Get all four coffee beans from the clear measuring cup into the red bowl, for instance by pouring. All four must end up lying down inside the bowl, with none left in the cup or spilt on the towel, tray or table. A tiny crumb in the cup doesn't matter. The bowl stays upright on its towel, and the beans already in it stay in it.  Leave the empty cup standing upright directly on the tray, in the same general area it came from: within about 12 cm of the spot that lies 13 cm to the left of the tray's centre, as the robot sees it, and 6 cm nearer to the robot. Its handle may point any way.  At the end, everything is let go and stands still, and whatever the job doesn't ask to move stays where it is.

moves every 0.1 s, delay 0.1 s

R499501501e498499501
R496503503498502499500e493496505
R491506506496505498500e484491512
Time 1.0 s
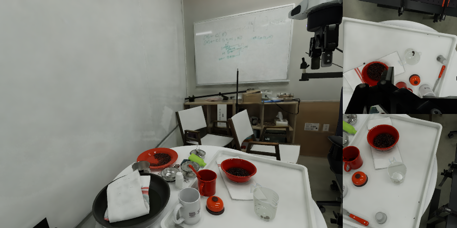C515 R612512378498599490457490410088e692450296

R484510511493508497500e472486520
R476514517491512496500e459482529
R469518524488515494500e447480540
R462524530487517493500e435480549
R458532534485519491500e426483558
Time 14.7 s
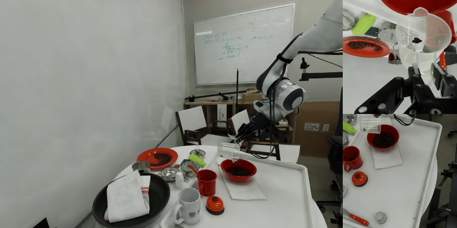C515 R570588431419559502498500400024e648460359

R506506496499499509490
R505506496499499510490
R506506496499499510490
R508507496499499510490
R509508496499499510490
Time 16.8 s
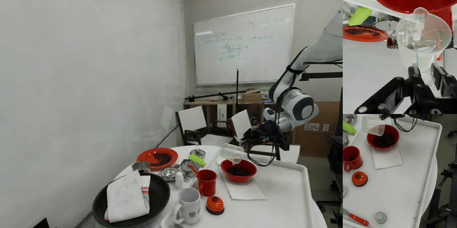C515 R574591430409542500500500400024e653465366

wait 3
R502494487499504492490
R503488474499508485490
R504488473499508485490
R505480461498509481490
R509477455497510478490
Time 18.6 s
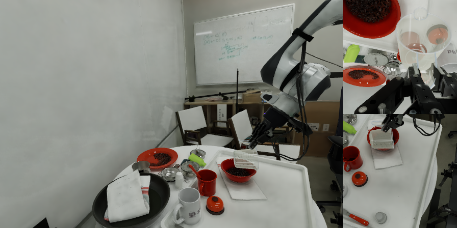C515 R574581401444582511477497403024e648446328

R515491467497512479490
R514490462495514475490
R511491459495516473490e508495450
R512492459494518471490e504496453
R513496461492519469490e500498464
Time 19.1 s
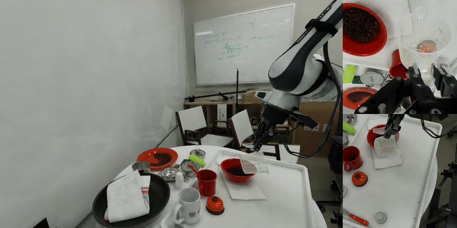C515 R573579391463593508469496405024e649445320

R515499464491520467490e495500479
R514504472490520467490
R509505481490520469490
R501509492489518473490
R493514497488517477490
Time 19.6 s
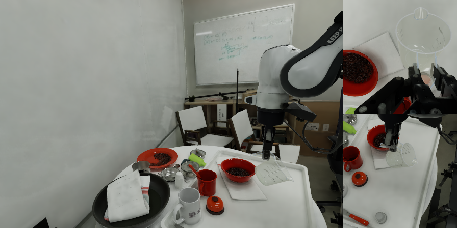C515 R577580377501600499451499413024e648445317

R488522502485516479490
R485528504483516480490
R483534507482516481490
R482539510482515481490
R482544513481515481490
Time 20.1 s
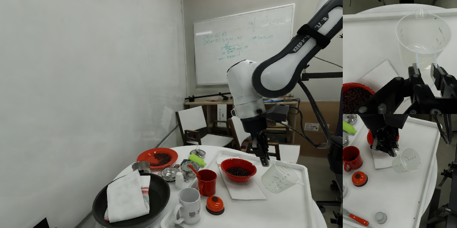C515 R577587376526594479437501422024e642453342

R481547515481515481490
R482549517482514482490
R482550519483513483490
R484540517487510486490
R485536516490509488490
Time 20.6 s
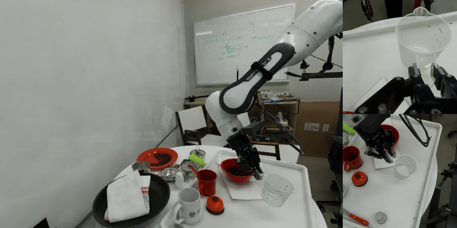C515 R575601379540580455427498432024e633473367

R486529514492508490490
R487523513493507491490
R488519512494506493490
R488515510495506494490
R488511509496505495490
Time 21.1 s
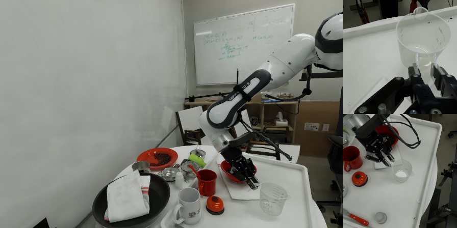C515 R574615383545567441421499438024e625494377

R489508506498505497490
R489506504499504498490
R490505503500503499490
R491504502501503499490
R492504502501503499490
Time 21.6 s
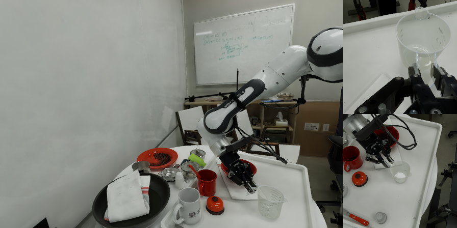C515 R573620385545564438420499440024e623502379

R492502502501502499490
R492500502
R492498503
R492497503
R493497503502502499490
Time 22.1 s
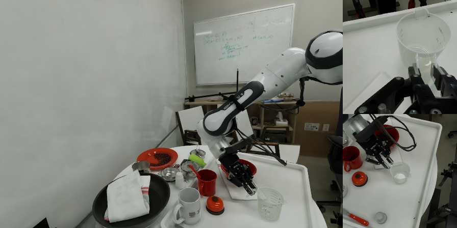C515 R573621384546563438420499440024e622503379

R493497502502502499490
R494497502
R496498501
R498498500
hold
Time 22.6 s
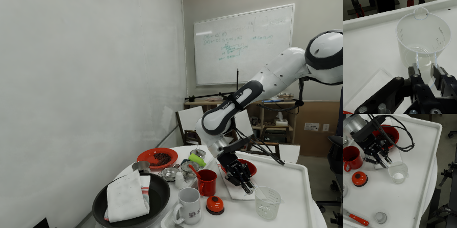C515 R571621385545564438419500441024e621504379

hold
hold
R501500499499501500540
R500500500499501500540
R500500500500500500540
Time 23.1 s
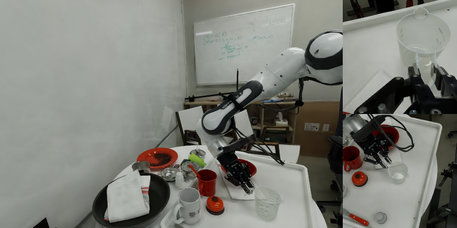C515 R571621385545564438419501442029e621504379

R500500501500500501540
R500500500500500501540
R500500500500500501535
R494490508500500501526
R489480516500500501517
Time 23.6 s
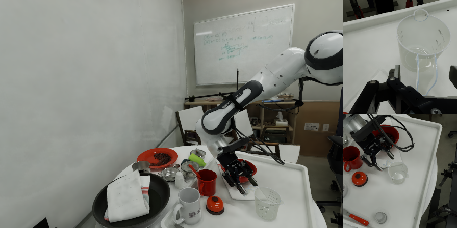C515 R571621385545564438419501442077e621504379

R484460522500500501507
R480444525
R484455518
R490470510
R496486503
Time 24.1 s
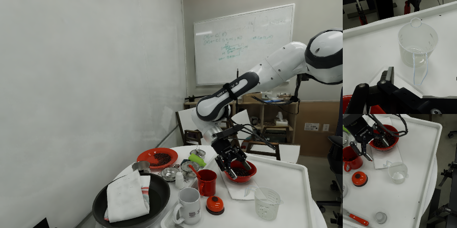C515 R567609392544564437418501443089e620503378

R500496499
R501498498
R501499499
hold
hold
hold
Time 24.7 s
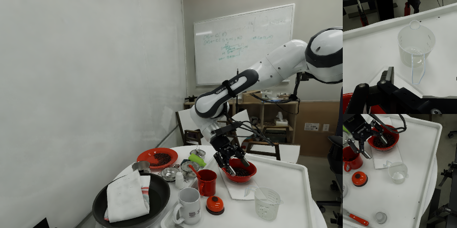C515 R565606393544564437418500443089e619502377

hold
hold
hold
hold
hold
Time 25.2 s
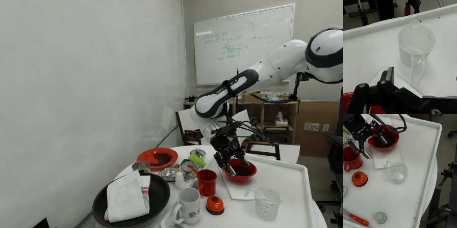C515 R565605393544564437419500442089e619502377

hold
hold
hold
hold
hold
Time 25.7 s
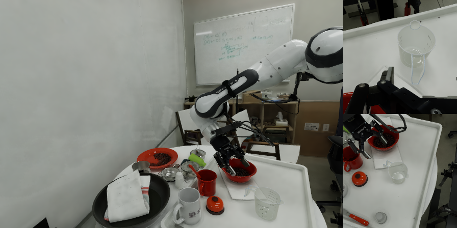C515 R565605393544564437419500442089e619502377

done
